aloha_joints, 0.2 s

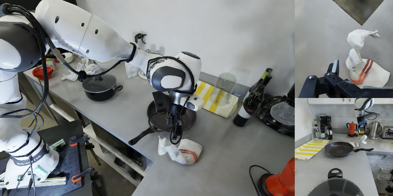R joints -9 22 -8 -101 -10 115 9, 579 -205 210, -20 -14 -97, 33 92 -20, 84. Camera 318 -521 770, 31 68 -67, 91 -42 0
[-0.152, 0.391, -0.136, -1.754, -0.166, 2.001, 0.164, 1.00]

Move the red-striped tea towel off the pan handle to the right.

[-0.149, 0.429, -0.143, -1.690, -0.176, 1.957, 0.180, 1.00]
